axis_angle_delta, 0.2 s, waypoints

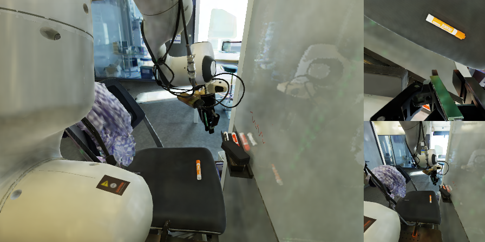R 562 -200 203, -1 -17 -98, 84 54 -10, 23. Camera -119 -180 583, 88 13 -45, 15 -99 1

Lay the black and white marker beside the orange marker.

position: 4.1 -3.0 0.6; rotation: -0.14 0.20 0.97 30.4; gripper: 2.3
